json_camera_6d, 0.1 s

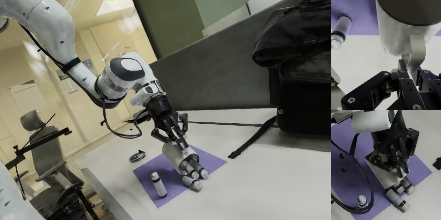R 52 109 639, 51 83 -24, 85 -43 31, 15. Camera 364, -38 -90 -20
{"arm": {"position": [0.052, 0.109, 0.639], "rotation": [-0.153, 0.357, 0.922, 0.848, -0.432, 0.308], "gripper": 0.015}}

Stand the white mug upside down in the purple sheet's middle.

{"arm": {"position": [0.047, 0.109, 0.655], "rotation": [-0.169, 0.327, 0.930, 0.846, -0.436, 0.307], "gripper": 0.000}}
